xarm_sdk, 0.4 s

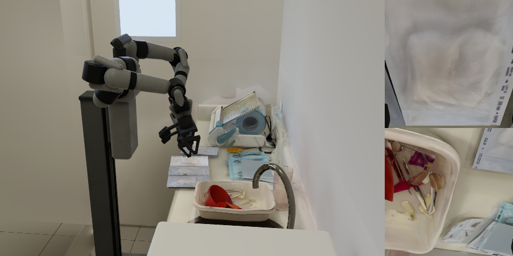R 335 -317 223, 25 7 -97, -25 97 1, 89. L 290 -2 66, 26 2 -97, -6 100 0, 82. Camera 463 -1760 829, -8 94 -34, 100 9 0
right.set_servo_cartesian([335.3, -317.4, 222.8, 179.6, 15.1, -165.7])
right.set_gripper_position(840)
left.set_servo_cartesian([290.1, -1.8, 65.8, -180.0, 14.9, -176.5])
left.set_gripper_position(776)

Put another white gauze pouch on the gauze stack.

right.set_servo_cartesian([335.2, -317.2, 222.8, 179.5, 15.1, -165.7])
right.set_gripper_position(839)
left.set_servo_cartesian([292.2, -2.6, 37.2, -179.7, 14.9, -176.6])
left.set_gripper_position(784)
